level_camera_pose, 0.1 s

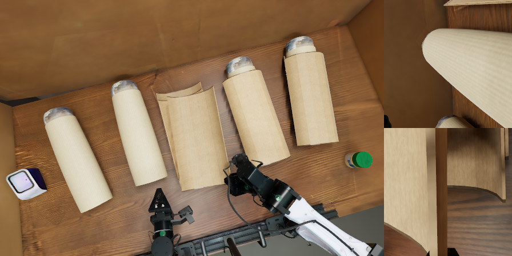R 129 899 -51, -51 86 6, 86 50 13, 4. L -106 831 -97, -14 40 91, 5 92 -40, 67. Camera 1034, 0 99 16, 100 0 0
R532725237449586506586550513004 L474708226486540591505592460067

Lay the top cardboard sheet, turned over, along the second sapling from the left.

R531710241441580513581559505000 L480705227487530594504595470073
